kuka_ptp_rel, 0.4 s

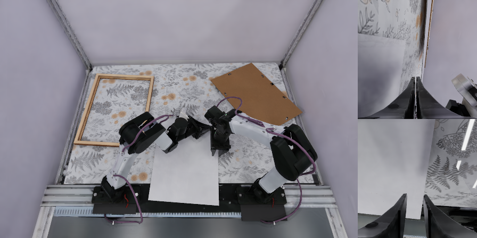R joints 36 92 56 -51 -4 40, 177 -128 51, -2 8 -100, -4 -100 -8, 24. L joints -47 127 49 63 7 -88, 314 -106 38, 57 -78 -26, 16 -21 96, 0. Camera -158 19 959, 49 2 -87, 1 -100 -2

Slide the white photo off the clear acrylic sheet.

R: PTP_REL {A1 0.33, A2 0.02, A3 -0.02, A4 0.25, A5 -0.14, A6 -0.09}
L: PTP_REL {A1 -0.12, A2 0.17, A3 0.02, A4 0.25, A5 -0.36, A6 -0.09}
